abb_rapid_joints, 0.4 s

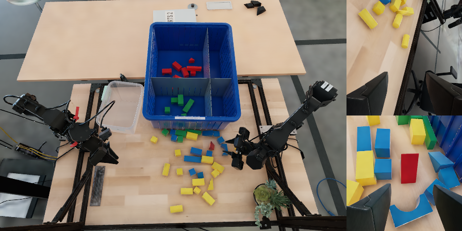R joints 41 61 19 -21 45 47, -43 -228 80, 31 70 -64, 94 -33 9, 41. L joints -29 35 37 -37 2 -66, -127 254 222, -43 -70 -57, -61 -25 76, 40. Camera -334 20 1026, 44 0 -90, -2 -100 -1
T_ROB_R: MoveAbsJ [41.4,61.1,19.0,-20.5,44.7,46.8], vmax, fine, tool0;
T_ROB_R: g_MoveTo 41.3;
T_ROB_L: MoveAbsJ [-29.4,35.1,37.0,-37.2,1.7,-65.8], vmax, fine, tool0;
T_ROB_L: g_MoveTo 40.5;

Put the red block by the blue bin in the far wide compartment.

T_ROB_R: MoveAbsJ [37.2,64.7,17.3,-12.0,42.7,41.5], vmax, fine, tool0;
T_ROB_R: g_MoveTo 40.0;
T_ROB_L: g_MoveTo 41.1;
